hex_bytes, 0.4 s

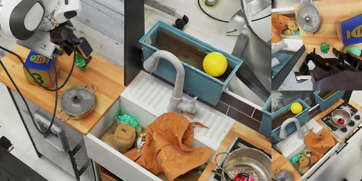R -168 864 757, 31 95 5, -79 23 57, 75. Camera 941, 0 81 59, 100 0 0

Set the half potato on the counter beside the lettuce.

92F59678275B865A6B277
